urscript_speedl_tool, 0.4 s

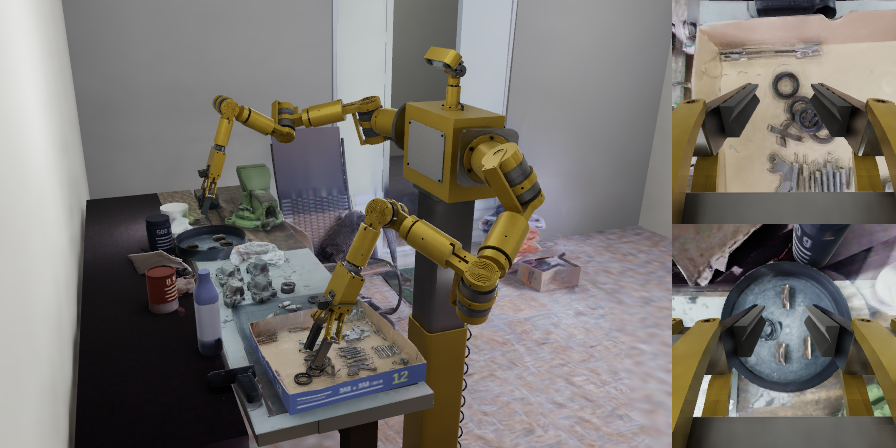R -478 713 2112, -29 95 -11, -35 0 94, 43. L -54 793 1275, -40 90 -14, -34 0 94, 55. Camera 869, 0 34 94, 100 0 0

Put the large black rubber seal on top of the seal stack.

speedl(in_tool([0.000, 0.000, 0.000, 0.00, 0.00, 0.00]), a=5) # right
rq_move(132) # right
speedl(in_tool([0.004, 0.004, 0.047, 0.00, 0.00, 0.00]), a=5) # left
rq_move(98) # left
